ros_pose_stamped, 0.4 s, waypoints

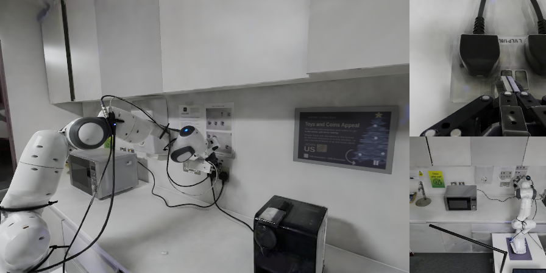R -136 -802 240, 1 -74 -67, 100 2 0, 0. Camera -759 83 554, 63 -77 -13, -78 -63 -1
pose: {position: {x: -0.1358, y: -0.8023, z: 0.2398}, orientation: {x: 0.640, y: 0.652, z: -0.285, w: 0.290}}
gripper: {position: 0.0001}

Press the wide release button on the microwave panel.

pose: {position: {x: -0.1394, y: -0.7405, z: 0.2941}, orientation: {x: 0.643, y: 0.651, z: -0.282, w: 0.290}}
gripper: {position: 0.0000}
